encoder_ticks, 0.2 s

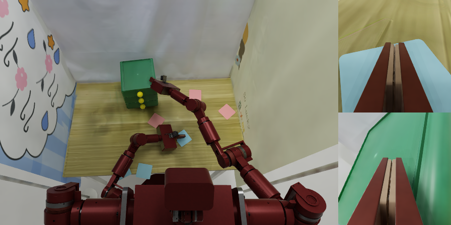R joints 151 -115 -91 -27 40 29 -5, 651 128 232, 66 68 -31, 30 -62 -73, 0. L joints 66 109 -69 -61 -51 54 67, 408 -42 18, 20 -89 -41, -97 -25 7, 0. Camera -1 53 1313, 40 -1 -92, 0 -100 1
3764,745,1011,1746,2508,2381,1991,0,2802,3293,1262,1357,1462,2665,2809,0

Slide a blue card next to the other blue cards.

3766,745,1011,1748,2510,2381,1990,0,2790,3304,1259,1394,1456,2649,2829,0
